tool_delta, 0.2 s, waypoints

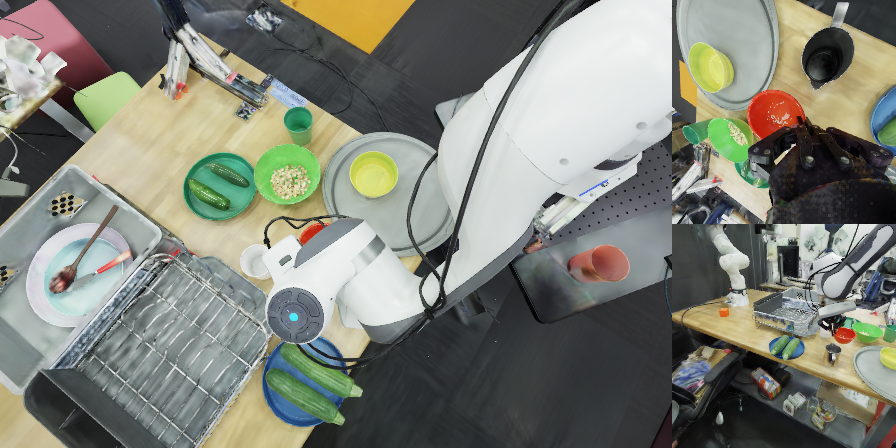R -39 752 115, 5 96 29, -16 30 -94, 6. Camera 854, 0 96 28, 100 0 0

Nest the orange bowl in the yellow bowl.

R502500499499500499494
